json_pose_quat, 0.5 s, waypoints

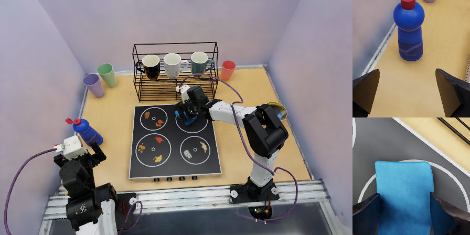R 396 -43 62, 55 42 -72, 59 -81 -2, 65. L 166 371 202, 90 37 -23, 38 -93 1, 84. Camera -129 27 879, 52 -2 -85, -7 -100 -2
{"right": {"position": [0.396, -0.043, 0.062], "rotation": [0.124, -0.883, -0.285, -0.353], "gripper": 0.065}, "left": {"position": [0.166, 0.371, 0.202], "rotation": [0.116, -0.770, -0.154, -0.609], "gripper": 0.084}}

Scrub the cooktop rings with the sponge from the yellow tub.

{"right": {"position": [0.407, -0.039, 0.026], "rotation": [0.107, -0.901, -0.298, -0.296], "gripper": 0.025}, "left": {"position": [0.166, 0.370, 0.202], "rotation": [0.116, -0.771, -0.152, -0.607], "gripper": 0.085}}
